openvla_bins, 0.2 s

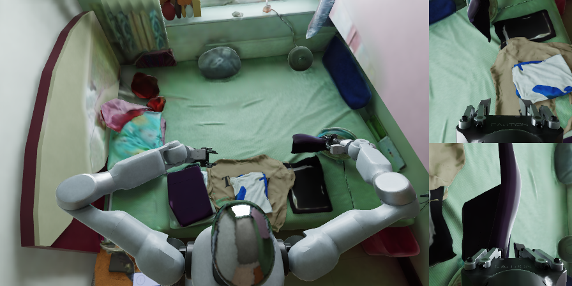R 626 -25 1292, -12 -22 97, -6 -97 -23, 21. L 10 79 1120, 57 13 81, 0 99 -15, 50. Camera 1462, -2 -49 -87

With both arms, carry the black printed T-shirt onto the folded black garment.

129 147 138 130 128 128 0 104 130 133 123 124 128 126
